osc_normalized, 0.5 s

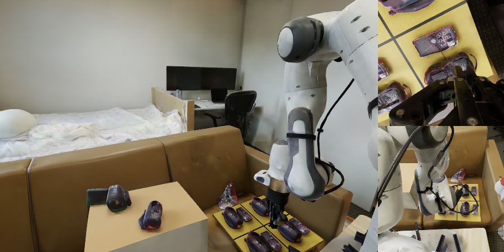R 316 -130 206, -1 1 -100, -84 55 2, 7. Camera 1 467 776, 81 -52 -28, -54 -84 0

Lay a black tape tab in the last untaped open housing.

[-0.004, 0.105, -0.235, 0.000, 0.000, 0.000, 0.99]
